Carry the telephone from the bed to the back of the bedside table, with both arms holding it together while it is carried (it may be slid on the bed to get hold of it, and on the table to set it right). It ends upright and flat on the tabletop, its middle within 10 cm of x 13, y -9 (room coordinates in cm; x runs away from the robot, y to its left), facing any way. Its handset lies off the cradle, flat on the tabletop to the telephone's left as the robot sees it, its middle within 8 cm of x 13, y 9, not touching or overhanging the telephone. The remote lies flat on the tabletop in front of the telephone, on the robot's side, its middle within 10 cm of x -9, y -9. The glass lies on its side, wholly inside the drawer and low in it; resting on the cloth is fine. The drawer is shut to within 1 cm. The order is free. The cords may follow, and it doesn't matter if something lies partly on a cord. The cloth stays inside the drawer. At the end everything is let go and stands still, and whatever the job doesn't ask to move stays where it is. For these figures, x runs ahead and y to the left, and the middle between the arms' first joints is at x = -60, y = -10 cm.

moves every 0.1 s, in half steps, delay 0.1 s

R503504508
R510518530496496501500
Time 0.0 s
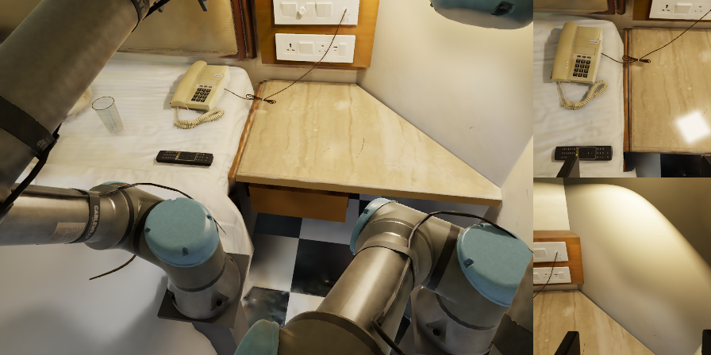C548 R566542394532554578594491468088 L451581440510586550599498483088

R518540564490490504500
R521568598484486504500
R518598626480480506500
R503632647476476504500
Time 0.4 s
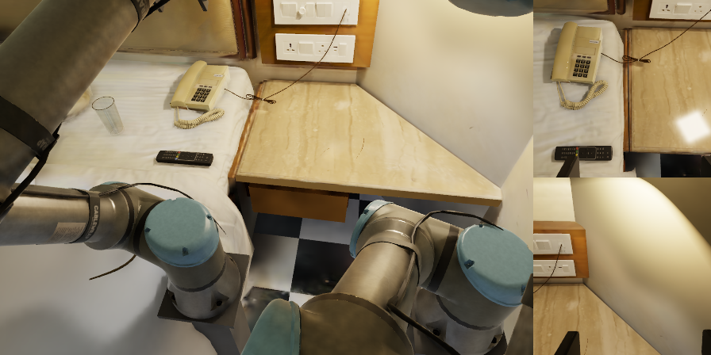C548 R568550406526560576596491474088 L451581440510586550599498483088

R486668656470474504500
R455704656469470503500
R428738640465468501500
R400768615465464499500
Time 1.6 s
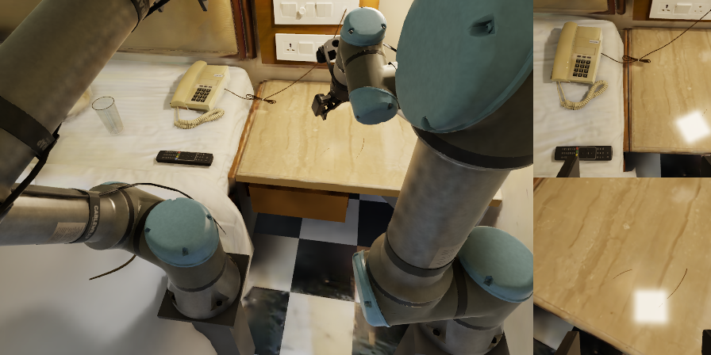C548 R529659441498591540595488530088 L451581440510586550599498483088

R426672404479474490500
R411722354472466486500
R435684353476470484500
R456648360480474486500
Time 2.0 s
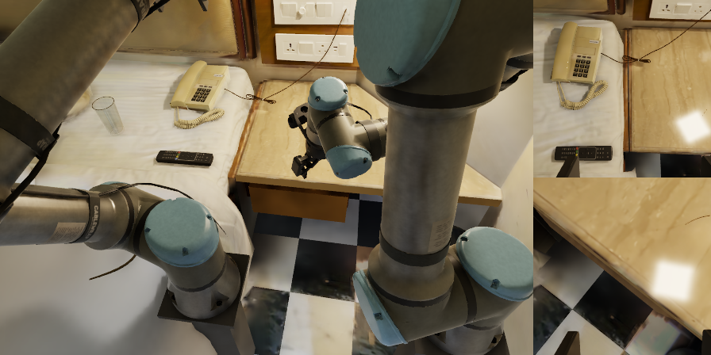C548 R516691422499596527587487548088 L451581440510586550599498483088

R473614380483478489500
R487580408487484490500
R496548442492490494500
R499520473
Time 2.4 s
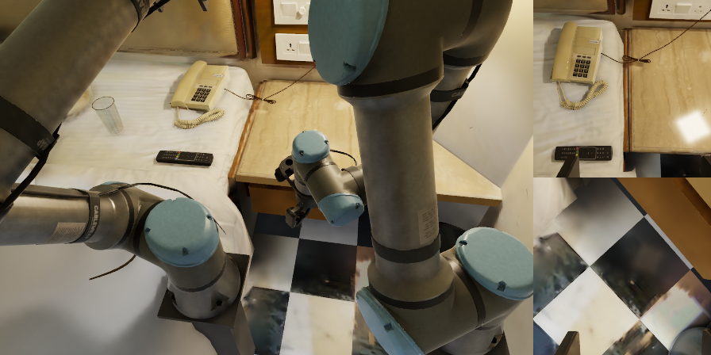C548 R511711402503598518579487560088 L451581440510586550599498483088

R500506492
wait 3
R500504503
R503512511503500500500
R508526525507502501500
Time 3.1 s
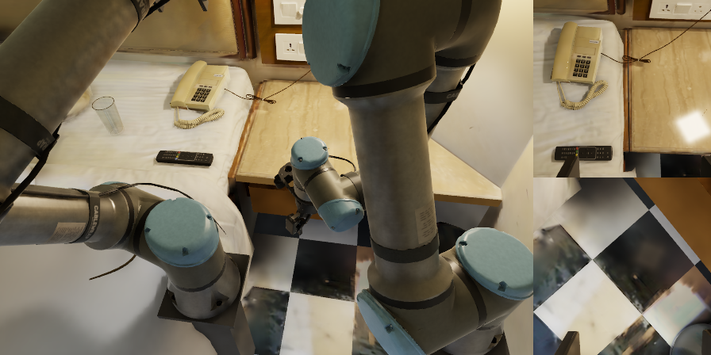C548 R511713400503599517578487561088 L451581440510586550599498483088

R517538540508504503500
R524550547510504504500
R531558551511504503500
R537566551514506503500
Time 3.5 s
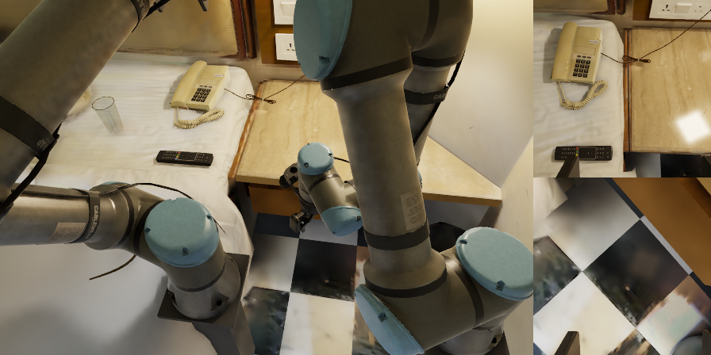C548 R514720407502598522580485559088 L451581440510586550599498483088

R545570548516506501500
R552574544517506503500
R557574534517506500500
R559570525517508500500
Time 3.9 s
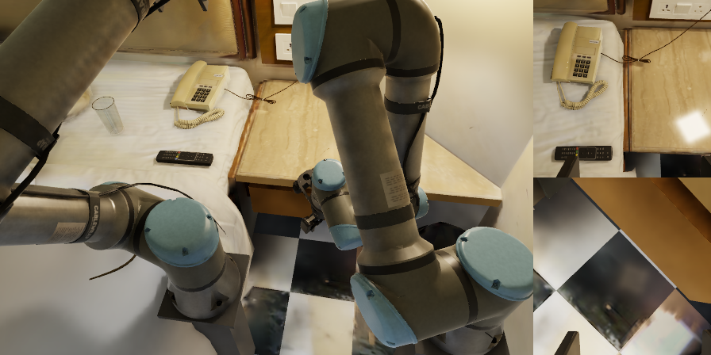C548 R522733415502595532582481554088 L451581440510586550599498483088

R559564514517508500500
R561560504517506500500
R557552497516506499500
R552544490514506497500
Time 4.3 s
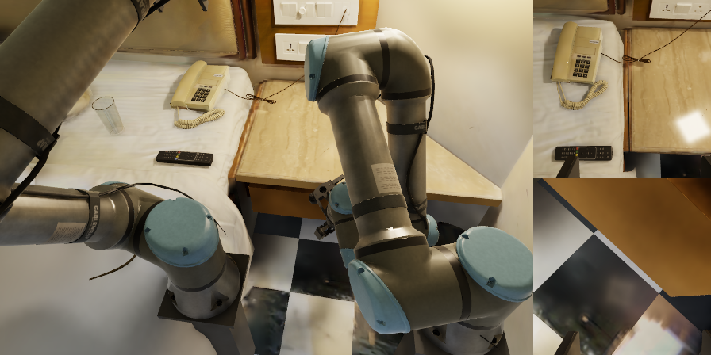C548 R533744417503591542584475548088 L451581440510586550599498483088

R545534486511506497500
R538528484511504497500
R527518487508502497500
R517512492
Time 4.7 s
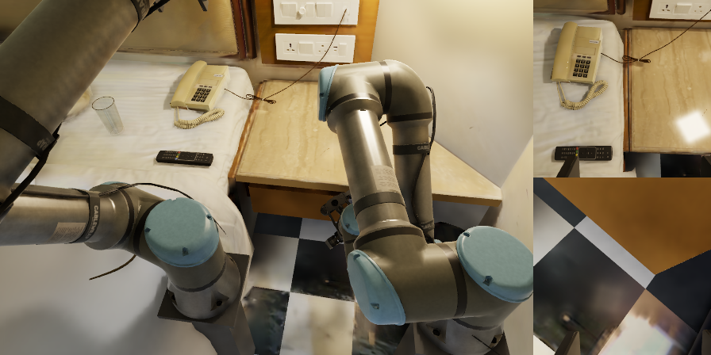C548 R541750415506587548585470543088 L451581440510586550599498483088

R508504497
R504502501
hold
hold
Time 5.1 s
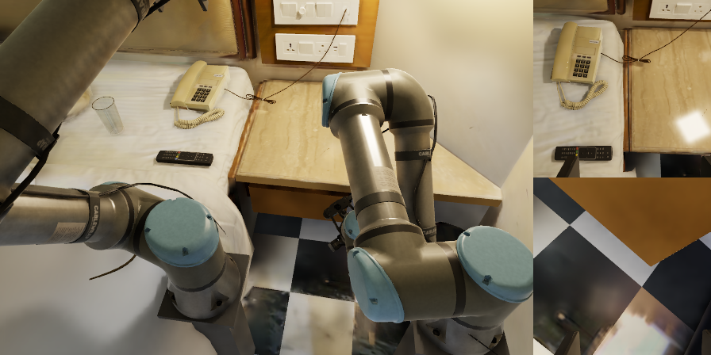C548 R542751414507587549585469543088 L451581440510586550599498483088

hold
R501506513504488499500
R503512523507472496500
R503512520507474496500
R504512518506472494500
R504512521506470494500
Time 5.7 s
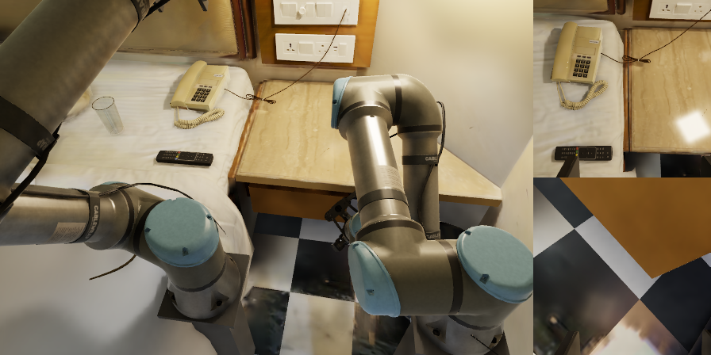C548 R542753417502585553578466552088 L451581440510586550599498483088

R506512520506474494500
R503512520507474496500
R504514521507470496500
R504512518506472497500
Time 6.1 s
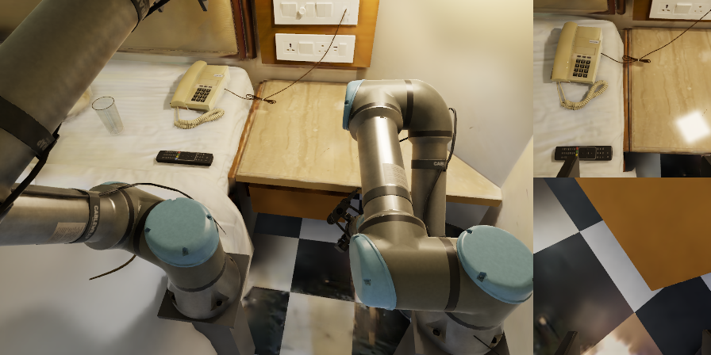C548 R543755421495583556567461564088 L451581440510586550599498483088

R504512518506472494500
R503514520506470494500
R503512520506474494500
R503512520506474497500
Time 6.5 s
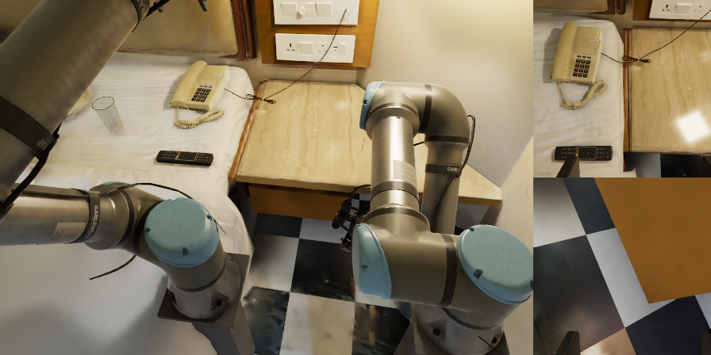C548 R544757425487581557552456573088 L451581440510586550599498483088

R504514521507470496500
R504514518507472496500
R503512517507474496500
R503514520506470494500
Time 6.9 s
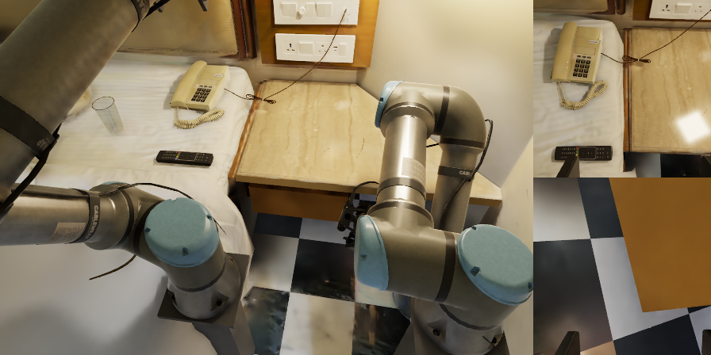C548 R544759428479579558538452579088 L451581440510586550599498483088

R504512518506474494500
R503510520506472494500
R503510523508468494500
R496508521508458494500
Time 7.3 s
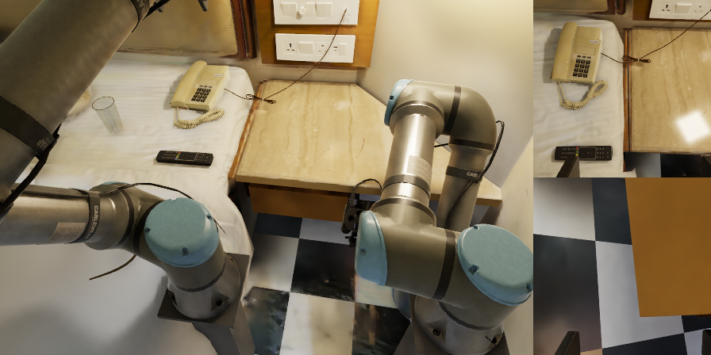C548 R545762432470577556519448583088 L451581440510586550599498483088

R487500516506456494500
R484496504504464496500
R487494501503472497500
R492498492501486499500
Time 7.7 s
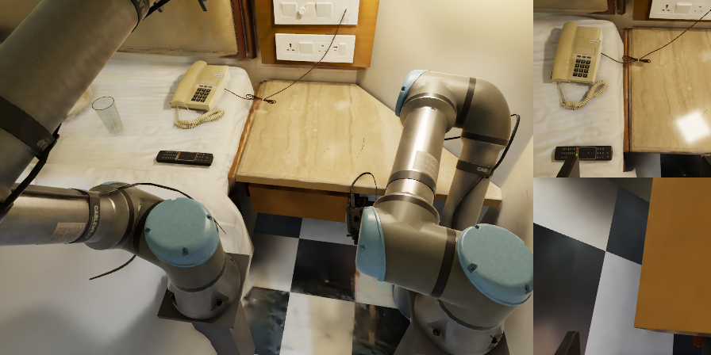C548 R543762434460577550499445583088 L451581440510586550599498483088

R493498487500494500500
R496498476494496500500
R494498469486492500500
R494496463480488500500
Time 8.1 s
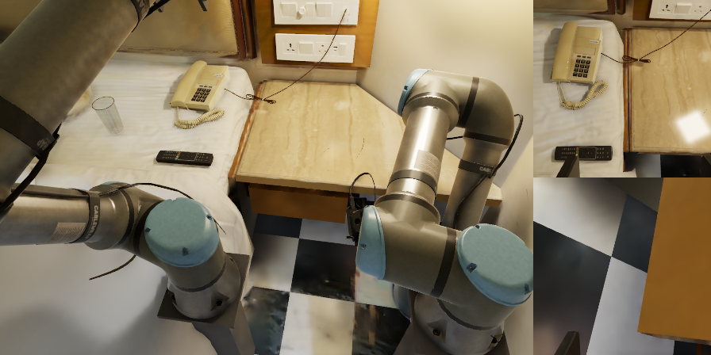C548 R542761431458577547495446584088 L451581440510586550599498483088

R497496475484490501500
R496496473486490503500
R497496472486490503500
R496494465482488501500
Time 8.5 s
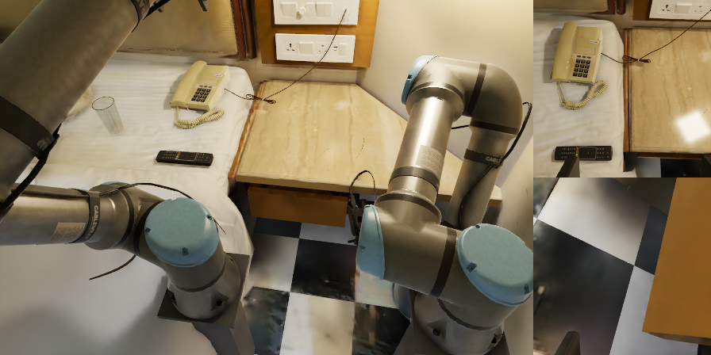C548 R541761426454581536489455589088 L451581440510586550599498483088

R496496467482490501500
R497494469487492499500
R496496467493494499500
R496494465496494496500
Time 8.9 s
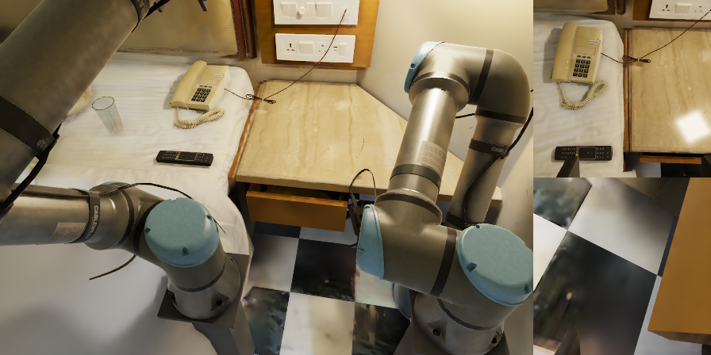C548 R541760420452584525484463592088 L451581440510586550599498483088

R496496467496494496500
R496494465496494496500
R494494466497494497500
R496494465496496499500
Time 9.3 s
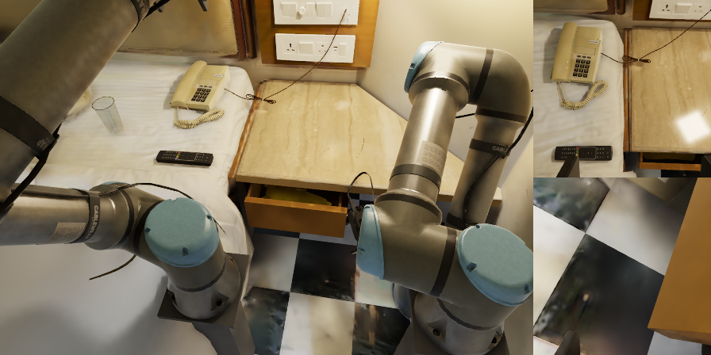C548 R540759414453586521480466592088 L451581440510586550599498483088

R497498475
R496498473493496499500
R496496470492494500500
R494494463489490500500
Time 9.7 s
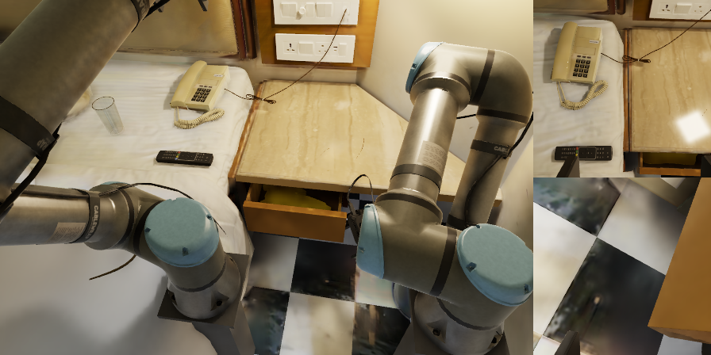C548 R539759410454587518477469592088 L451581440510586550599498483088

R496494465490492501500
R496494467490492501500
R494494463490492501500
R496494467490492501500
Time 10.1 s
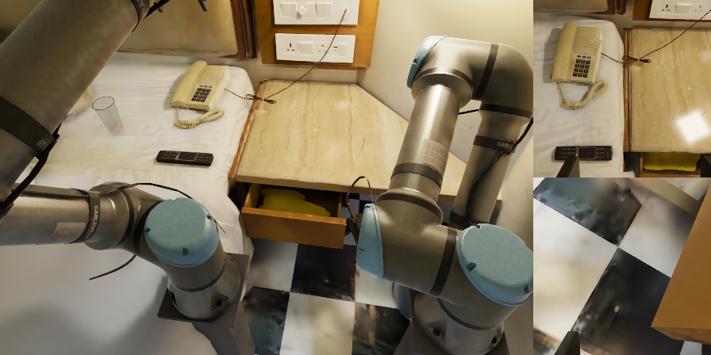C548 R538758403452587509472475593088 L451581440510586550599498483088

R497496466489492500500
R496496467490494501500
R496494465490492501500
R493494465490492501500
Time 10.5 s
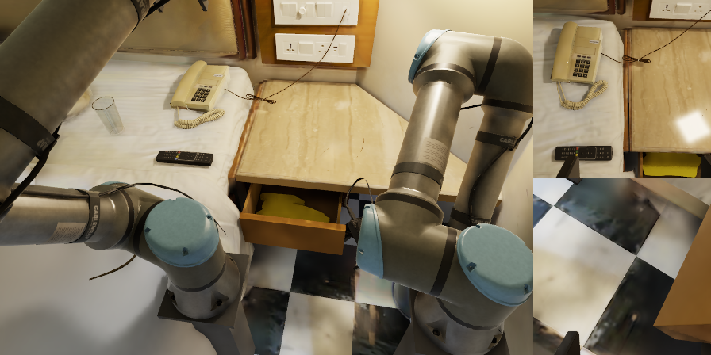C548 R538757398451587502469480593088 L451581440510586550599498483088

R496494465489492500500
R494494466490492501500
R494494466490494501500
R494494466490494501500
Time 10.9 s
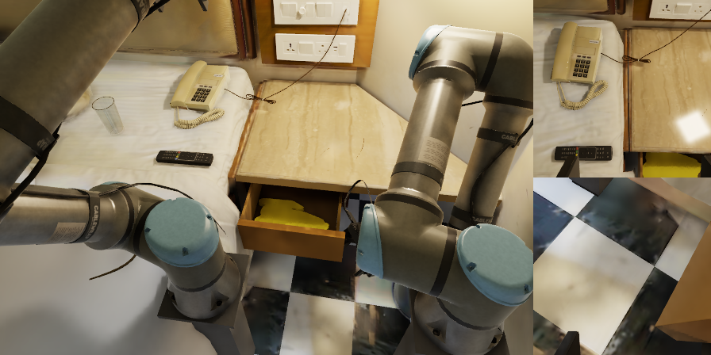C548 R537756392451587494464486592088 L451581440510586550599498483088

R496494465489494500500
R496494465489492500500
R496494465489492500500
R496494465490492501500
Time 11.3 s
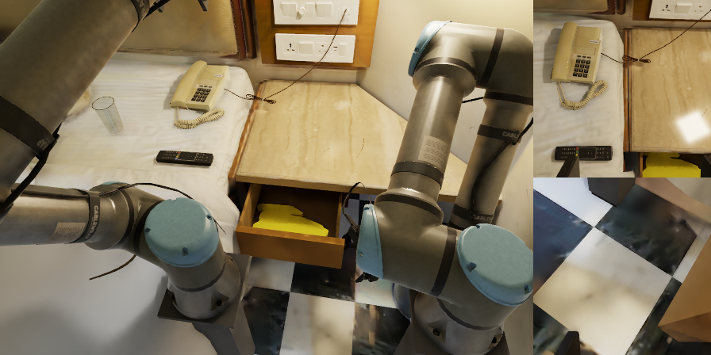C548 R536755386451586487461492592088 L451581440510586550599498483088

R496494465490492501500
R494494469492494500500
R497496477494496500500
R499496482
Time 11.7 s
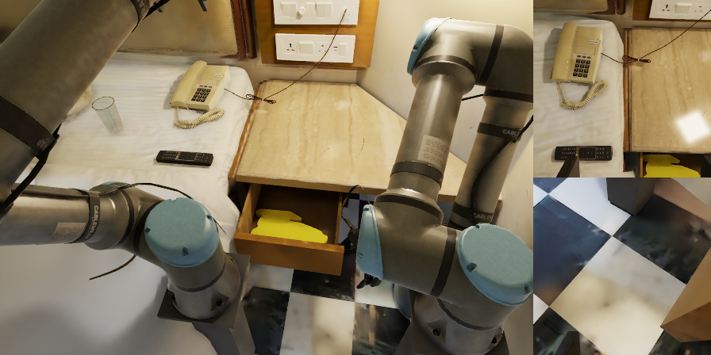C548 R535754380451585479457497590088 L451581440510586550599498483088

R506488489499502499500
R513480490496504496500
R518472496493506496500
R520472500493506496500
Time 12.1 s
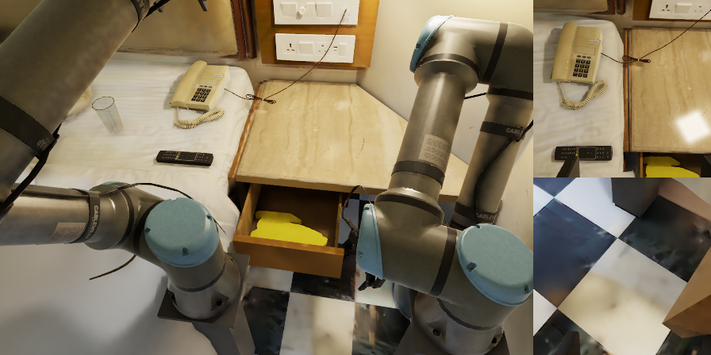C548 R537752378452585479458499591088 L451581440510586550599498483088

R520472500494506497500
R516478499496506496500
R516478499496506496500
R516476499496506496500
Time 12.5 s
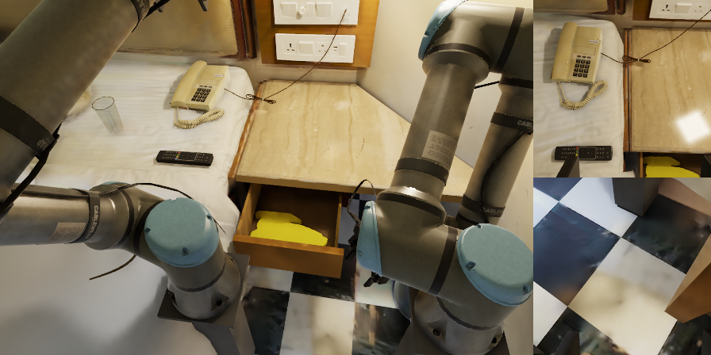C548 R540748378453585477461503592088 L451581440510586550599498483088

R518472499496506496500
R518472499494506497500
R518472499494506497500
R514478500496504496500
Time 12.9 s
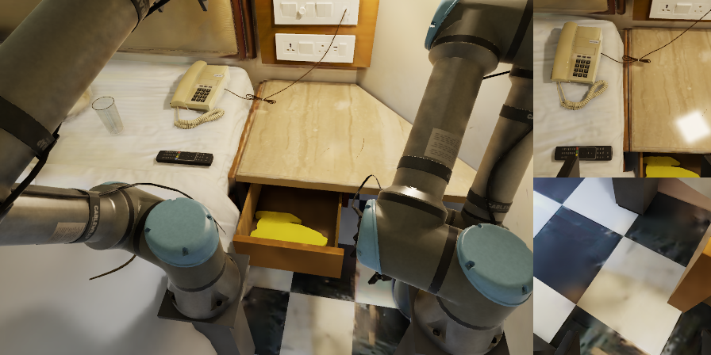C548 R543743378454586477465507593088 L451581440510586550599498483088

R507488499
hold
hold
hold
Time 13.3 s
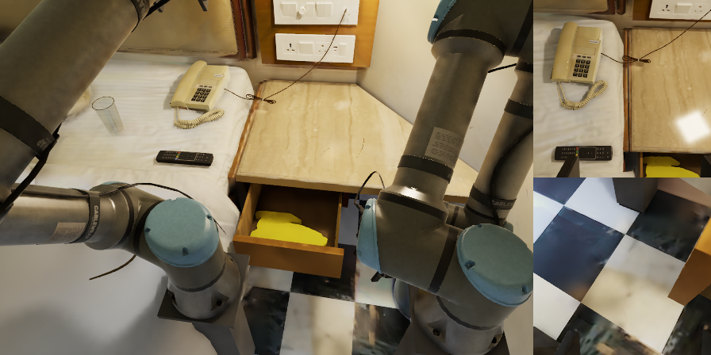C548 R544741378455586476466508594088 L451581440510586550599498483088

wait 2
L500500503
L501504513
L501508527501498499500
L500512542504496499500
L499518555506494497500
L497524568507492499500
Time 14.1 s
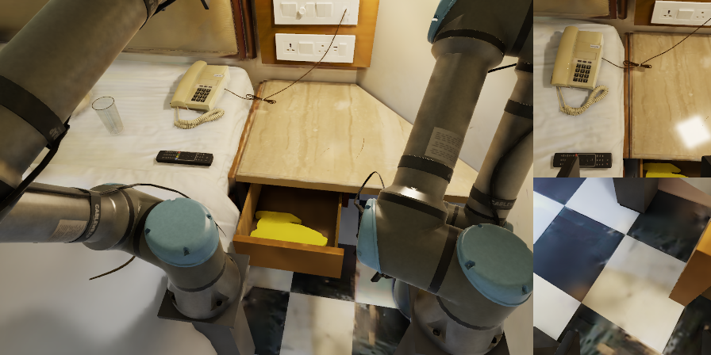C548 R544741378455586476466508594088 L451582446510585551599498484088

L493532578508492497500
L486538588508490497500
L477546593510490496500
L469552599510488496500
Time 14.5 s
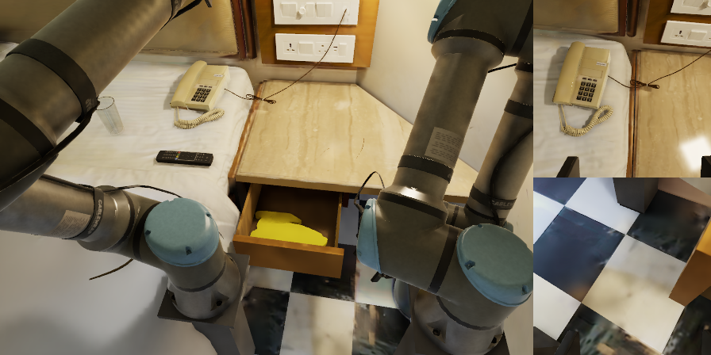C548 R544741378455586476466508594088 L449588460509582556599497490088

L460560599511488497500
L448566600513488499500
L438572596513488499500
L425578589514486497500
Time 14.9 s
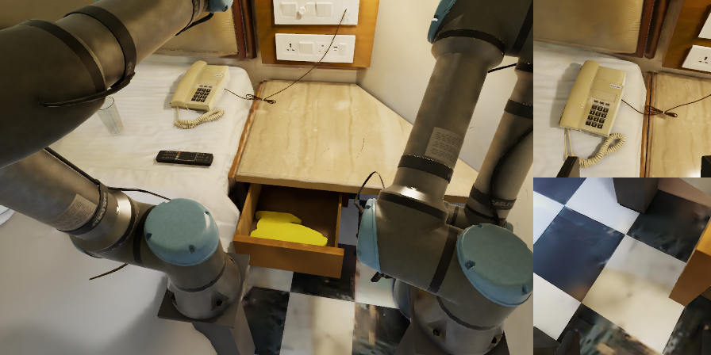C548 R544741378455586476466508594088 L442599478506578563600495497088

L417584581514486500500
L407590571516486501500
L400592561516486501500
L393594548514484500500
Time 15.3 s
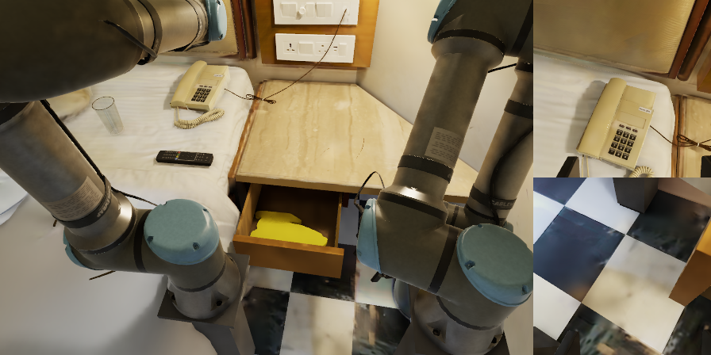C548 R544741378455586476466508594088 L426614493500571570600495505088

L387594534516484501500
L384594520514486503500
L384592506516486504500
L385590493513486504500
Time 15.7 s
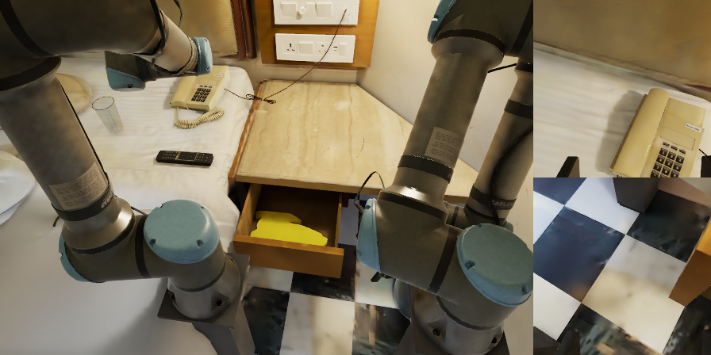C548 R544741378455586476466508594088 L406630499492564577599495514088

L390586480514486506500
L395582469513486504500
L404576460513486507500
L411568456511488506500
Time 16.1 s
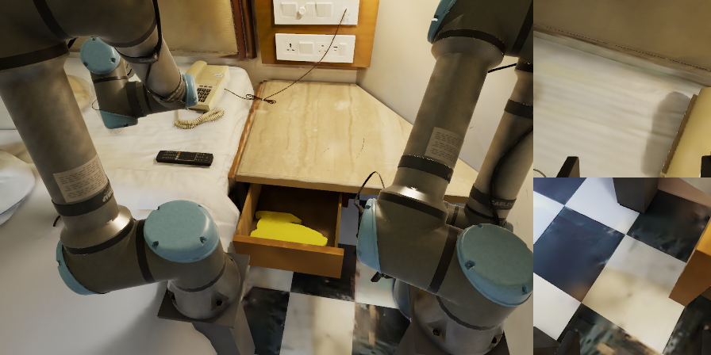C548 R544741378455586476466508594088 L386645495483556581597496523088

L419562451510488507500
L428556451510490504500
L439550451508490506500
L448540453507492504500
